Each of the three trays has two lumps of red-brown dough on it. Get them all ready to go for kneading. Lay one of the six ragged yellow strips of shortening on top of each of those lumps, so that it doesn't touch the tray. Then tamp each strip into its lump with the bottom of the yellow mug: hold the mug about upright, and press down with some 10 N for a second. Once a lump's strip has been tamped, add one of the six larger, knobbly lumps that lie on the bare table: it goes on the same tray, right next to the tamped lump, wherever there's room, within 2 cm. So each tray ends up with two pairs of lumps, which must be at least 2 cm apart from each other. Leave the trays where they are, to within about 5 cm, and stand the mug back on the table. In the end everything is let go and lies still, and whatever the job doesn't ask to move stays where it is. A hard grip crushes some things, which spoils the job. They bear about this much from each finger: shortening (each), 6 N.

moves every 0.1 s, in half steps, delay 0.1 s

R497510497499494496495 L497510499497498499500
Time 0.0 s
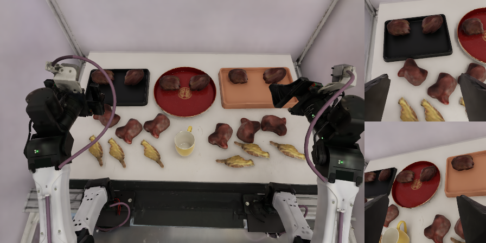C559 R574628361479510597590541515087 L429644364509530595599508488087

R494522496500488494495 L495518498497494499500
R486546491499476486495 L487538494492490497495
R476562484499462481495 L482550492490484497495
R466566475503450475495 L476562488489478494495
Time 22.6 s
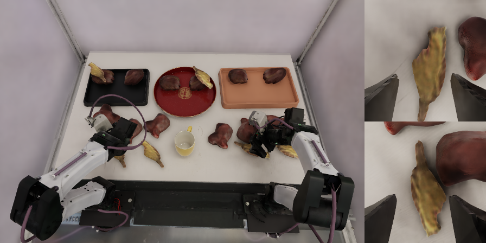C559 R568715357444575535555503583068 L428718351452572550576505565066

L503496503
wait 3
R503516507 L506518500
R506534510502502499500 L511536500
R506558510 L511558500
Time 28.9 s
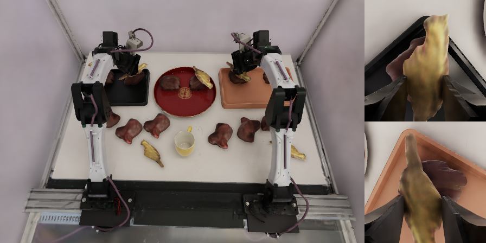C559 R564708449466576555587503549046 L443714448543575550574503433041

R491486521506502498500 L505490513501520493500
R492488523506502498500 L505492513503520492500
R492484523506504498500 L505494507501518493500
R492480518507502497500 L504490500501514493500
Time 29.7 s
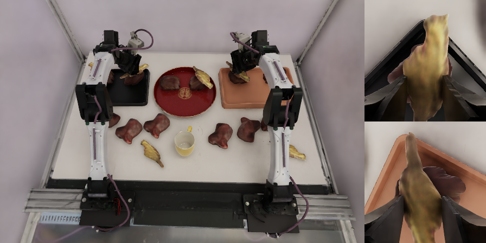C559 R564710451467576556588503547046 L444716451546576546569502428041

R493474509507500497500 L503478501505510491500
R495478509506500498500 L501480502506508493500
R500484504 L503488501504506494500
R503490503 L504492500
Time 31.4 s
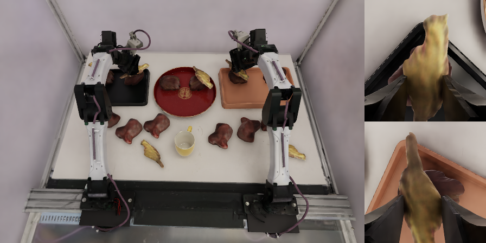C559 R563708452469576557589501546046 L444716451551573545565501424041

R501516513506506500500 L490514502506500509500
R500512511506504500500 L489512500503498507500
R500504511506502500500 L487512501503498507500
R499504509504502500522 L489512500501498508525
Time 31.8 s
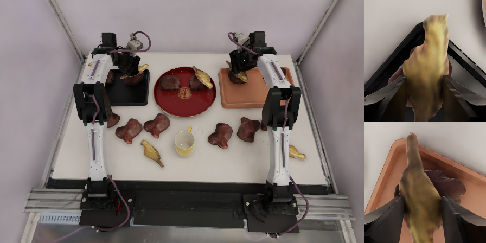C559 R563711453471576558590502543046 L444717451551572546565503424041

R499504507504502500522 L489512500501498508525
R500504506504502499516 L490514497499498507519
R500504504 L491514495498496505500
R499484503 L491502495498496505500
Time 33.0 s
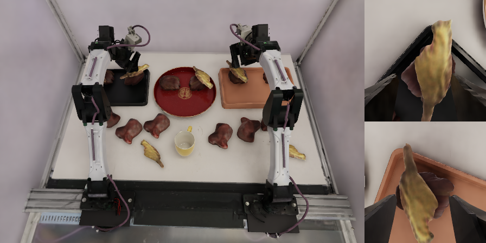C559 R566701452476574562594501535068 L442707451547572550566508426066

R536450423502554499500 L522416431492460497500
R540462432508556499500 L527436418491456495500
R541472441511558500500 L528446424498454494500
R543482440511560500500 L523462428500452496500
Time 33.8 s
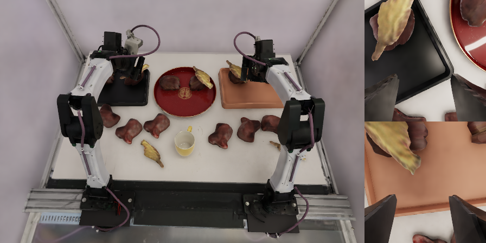C559 R579699425510577563599500485068 L448695424527578557588504453066

R549492433510562498500 L519484434507448495500
R550496431507562497500 L516488433507446495500
R549498429507562497500 L516496431506446493500
R549500424507562495500 L515500429504444494500
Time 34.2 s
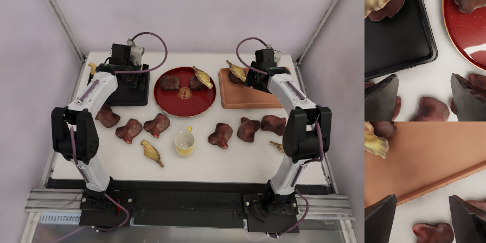C559 R585699414527575560591500458068 L453695411515577561595505471066

R549504418503562497500 L513504430504444494500
R551508413500564496500 L512506428505444496500
R552512410498564494500 L511512425503444497500
R554516403496564495500 L508514423503442497500
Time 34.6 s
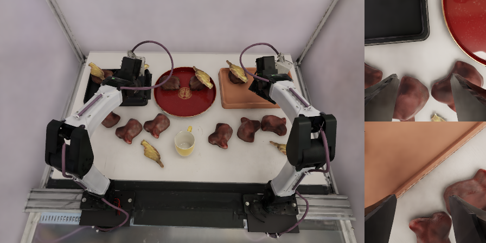C559 R592699403543574553576503435068 L457696398503577564599504490066

R554518399495564493500 L507518420501442497500
R553518397495564493500 L503524415497442499500
R557516395494564491500 L499528412497440499500
R559518395493564492500 L497530411496440501500
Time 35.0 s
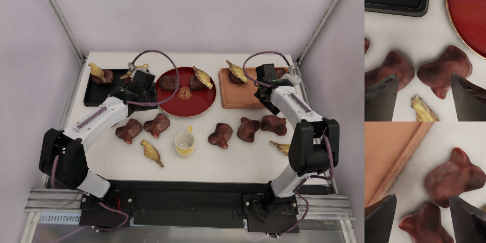C559 R597702390555574540555504417068 L461698386492577564599502511066

R560518392493564492500 L493534408497440503500
R564518390492566490500 L493536406497440503500
R562518387492564490500 L490538405498440505500
R561518387490564491500 L486538406500440504500
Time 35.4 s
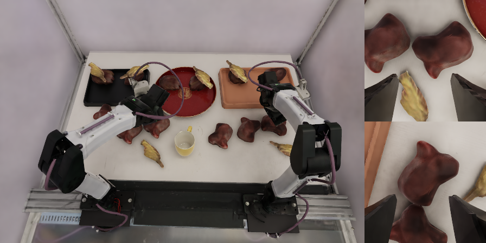C559 R603706378563574523529505404068 L466702373480578559595501531066

R558518386490562491500 L485540409500440506500
R555518390489560489500 L481546415499442509500
R549516396487554490500 L477548427499446513500
R541510408487544490500 L474542441500454515500
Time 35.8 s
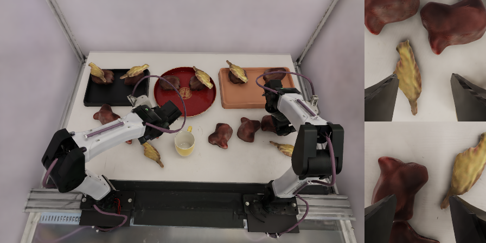C559 R609710365566575505501506400068 L469707360471580552586498550066

R535506421487538490500 L470536456500460515500
R532506429486530491500 L470528467501468514500
R528504435486526491500 L470524473500474515500
R525504438484522491500 L473522474500480515500
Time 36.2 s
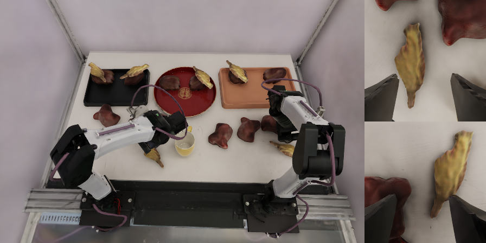C559 R612712358566575494482508402068 L470712354464580547577498564066

R522504442482518492500 L475520475498484516500
R518500448482512492500 L475516480498488516500
R518504448480512493500 L474518483496488517500
R516506448481512495500 L474520483496488517500
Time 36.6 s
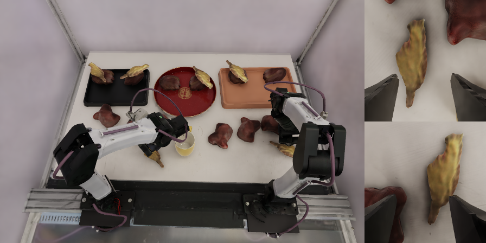C559 R613714355565575490475509404068 L470713353461580546573497568066

R516508448481514495500 L475524480496488517500
R514508449479512496500 L475522480494492517500
R512506454479508496500 L474516483494494517500
R508504456477504496500 L474512484494496517500
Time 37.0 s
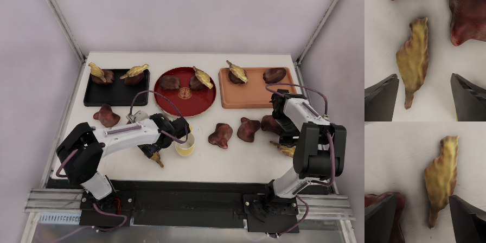C559 R614714354565575487469511405068 L470715352459580544570497571066

R508504456477502496500 L474510484495496515500
R509504458475502497500 L474510484494496517500
R507504458475502497500 L474510484494496517500
R507502463477502496500 L478506487495498515500
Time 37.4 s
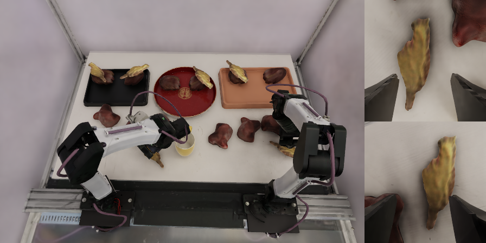C559 R614715353565575485468509406068 L469716352457580543570498572066

R505500470483500496500 L484500491497498510500
R505494481490500496500 L488496498
R504494488494500496500 L492496501
R502496495 L496496501
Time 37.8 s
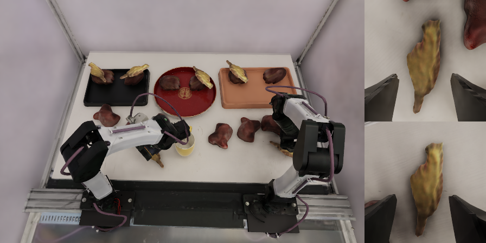C559 R615715349566572479468502405068 L467717350453579540569503573066

L499496503
L500498504
R500500504 L500498504
R500502504 L501498504
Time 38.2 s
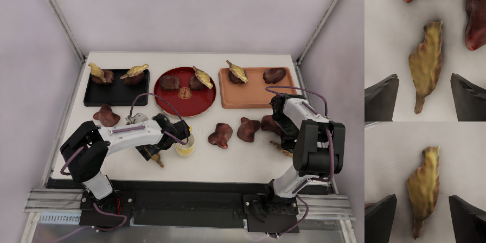C559 R615714348567571478468501405068 L466717350453578541569504573066

R500502504
R500502504
R500500504
R500502504
R500502504
hold
R503520503 L504518499
R506538500 L503538497
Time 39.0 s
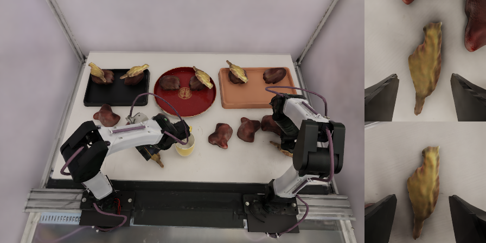C559 R615715348567571478468501405068 L466717350452578541569504573066

R506560500 L503560497
R506572498 L506574498
R502566506503500501495 L510572503502500499495
R502554510505498502495 L512562504503500497495
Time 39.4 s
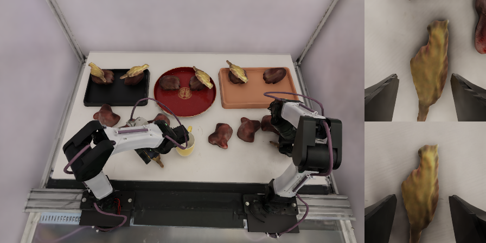C559 R616723346566571476467500406067 L465724349451577541569505572065

R501532513507498501495 L516538507504498494495
R502518510505498502495 L514522507504498494495
R500508506503498501495 L510512504503498497495
R499506503501498502495 L505510502500498500495
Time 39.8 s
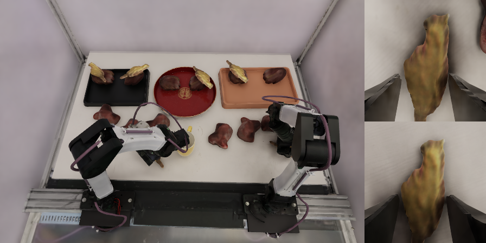C559 R616728348567571478467502406060 L466730349453578542569503572059

R498506501499498503495 L502508499500498500495
R497504499499498503495 L502508499498500501495
R499504496499498503495 L503506501500500500495
R499504496499500503495 L502504499500500500495
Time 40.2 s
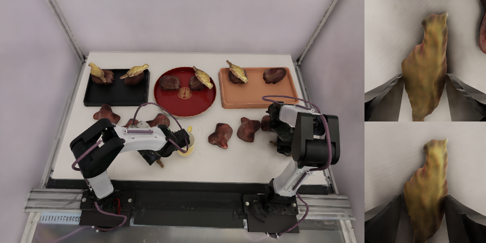C559 R616728348567572479467503406054 L466730350453578542569503573053

R499502498499500503495 L502502499500500500495
R498500501501500502495 L503500501500500500495
R496500501501500502495 L503500501500500500495
R496500501501500502495 L501500502500500500495
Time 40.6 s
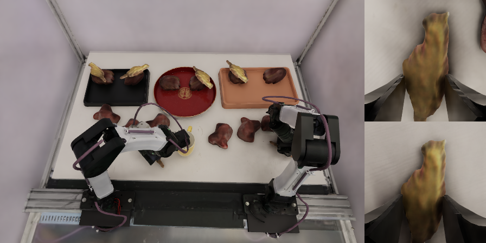C559 R616729347566571478467501405047 L466731349452578541569504572047

R496500501501500502495 L503500501500500500495
R496500501501500502495 L501500502500500500495
R496484501501500502495 L505484507507500495495
R498470501500500500495 L508470510512500491495
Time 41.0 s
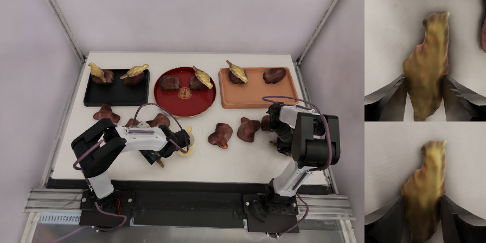C559 R616729347566572478468501405043 L466731349452578541569504572043

R499436503500498500500 L514440520517504484495
R498404505500494500500 L517410527524508480509
R502376527504482499500 L517394549520524486500
R502366542502472499500 L514392568513538495500
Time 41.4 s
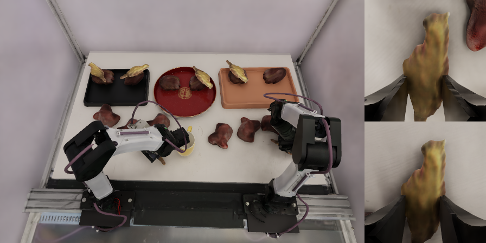C559 R616722349566572480468502405041 L469725351459578547570494572041

R502374559496462500500 L512400588506550504500
R503384572492458497500 L510408601503556507500
R503404577490458497500 L512418601504558509500
R502422575490460496500 L521424595505558507500
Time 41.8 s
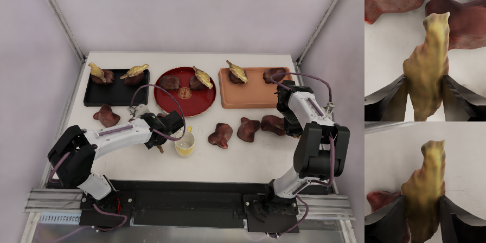C559 R617704360567573493483506402041 L469713362468577555581493557041

R502442564487464494500 L526432582503554503500
R499450567489466494500 L528434581504552499500
R500446575493466494500 L530434585503552497500
R502446579496468495500 L532438584504550494500
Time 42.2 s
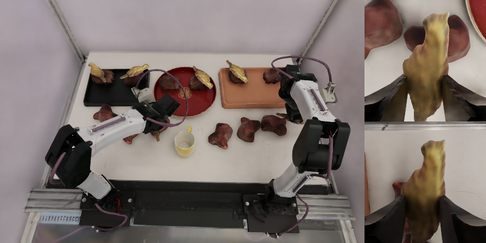C559 R618696371568573501499503400041 L470706373477577560592497539041

R501448584499468496500 L533442588505550496500
R499452589499468496500 L536446589505552496500
R498456587501470497500 L535450587505550496500
R497458594501468497500 L535446592507550495500
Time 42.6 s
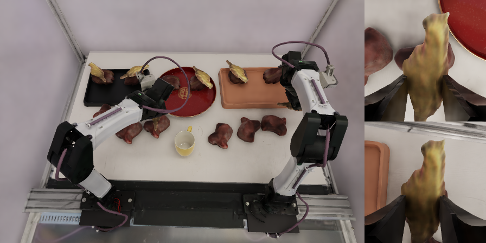C559 R619690383568573509513500401041 L471701383487578562598499521041

R496460597504468499500 L535444594507552495500
R496460598506470498500 L535444592508550493500
R496464603506468498500 L533444594510552492500
R497466605507468497500 L533446594510554492500
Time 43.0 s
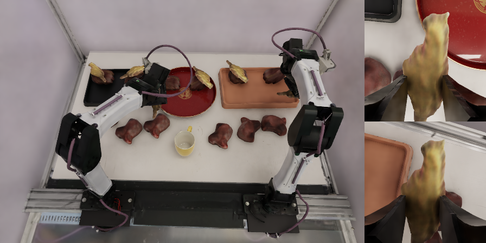C559 R620686396566573517526499403041 L473698394498579561600500503041

R496468603508468499500 L533446592510552494500
R497470607510468498500 L534448596510552494500
R496472609510468498500 L532452595510554494500
R499474606512470497500 L528458586509552494500
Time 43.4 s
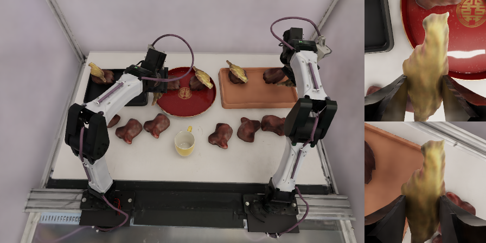C559 R620684410563573526540498408041 L476695407510580560599500485041

R500482608514470497500 L523466585509552494500
R501488605516470496500 L523470584509552496500
R500488603520470496500 L526472580509552494500
R502496607520470496500 L525482578509552494500
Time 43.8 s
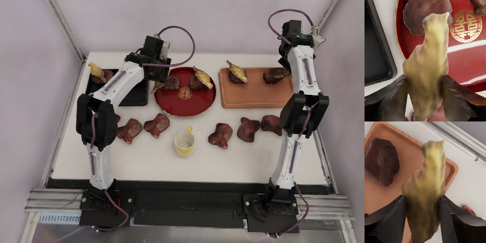C559 R619686424559573535552498415041 L477695420520580556594500467041

R501500610520468496500 L524490576509554494500
R504500608520472496500 L522492571509552494500
R504516597518470497500 L519506564509552494500
R503524587518470497500 L517516553509552494500
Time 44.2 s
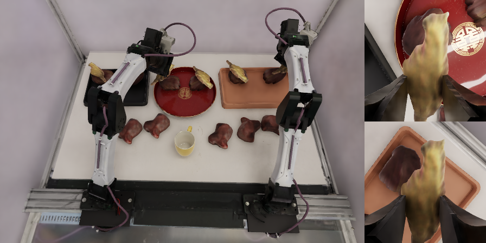C559 R619691437554572544563499423041 L479699431529581551586500450041

R503526578516470498500 L516518545510550494500
R503512566518478497500 L516500535512540491500
R502516558514482499500 L516496528512538491500
R501516545513484499500 L514488525513536490500
